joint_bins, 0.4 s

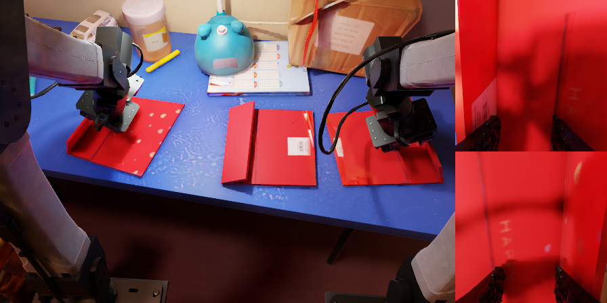R joints 3 102 55 -34 32 -5, 324 -306 26, 15 -53 -84, 4 -84 54, 39. L joints 2 103 54 -20 -26 23, 362 317 20, 31 44 -85, -19 -84 -50, 39. Camera -84 -1 558, 57 7 -82, 7 -100 -4

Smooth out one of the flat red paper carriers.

126 128 128 128 125 129 109 129 129 129 127 130 128 109
